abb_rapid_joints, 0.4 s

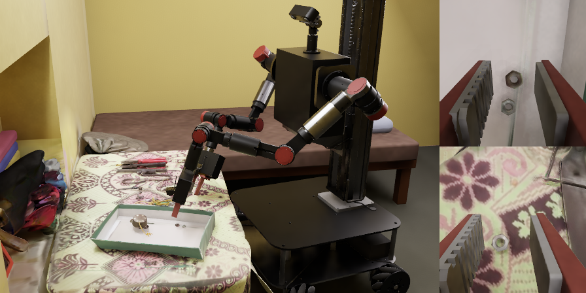R joints 132 -116 -104 -60 -5 72 -7, 498 39 54, 50 31 -81, 53 -85 0, 25. L joints -135 -100 123 -58 -14 84 -9, 610 193 60, 27 -13 -95, -43 -90 0, 23. Camera 992 1675 855, -32 -88 -34, -94 34 0
T_ROB_R: MoveAbsJ [132.3,-116.3,-103.6,-59.7,-5.2,71.7,-7.1], vmax, fine, tool0;
T_ROB_R: g_MoveTo 24.7;
T_ROB_L: MoveAbsJ [-135.4,-100.0,123.3,-57.9,-14.3,83.9,-8.7], vmax, fine, tool0;
T_ROB_L: g_MoveTo 22.9;

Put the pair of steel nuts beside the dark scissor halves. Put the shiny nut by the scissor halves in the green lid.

T_ROB_R: MoveAbsJ [143.9,-113.4,-95.1,-53.1,-7.5,81.2,-2.2], vmax, fine, tool0;
T_ROB_R: g_MoveTo 33.5;
T_ROB_L: MoveAbsJ [-131.6,-102.6,127.3,-69.9,-13.3,91.5,-11.0], vmax, fine, tool0;
T_ROB_L: g_MoveTo 30.2;
